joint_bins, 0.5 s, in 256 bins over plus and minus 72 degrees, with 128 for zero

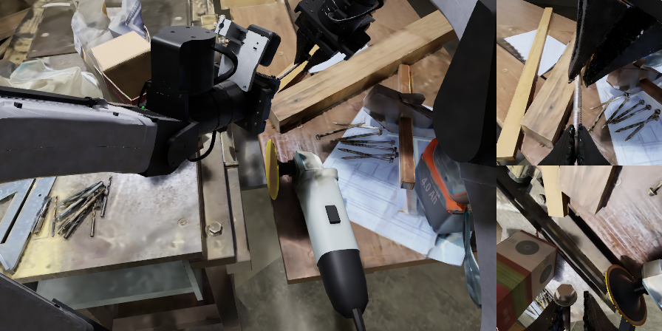R joints 19 131 134 -77 -23 54, 448 -4 179, 11 45 -88, -51 -74 -44, 15. L joints -20 84 40 24 13 5, 392 41 180, 77 -54 -34, -57 -82 0, 4. Camera -83 0 567, 63 12 -77, 11 -99 -6

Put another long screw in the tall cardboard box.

129 132 128 127 137 72 37 138 139 187 26 125 146 0
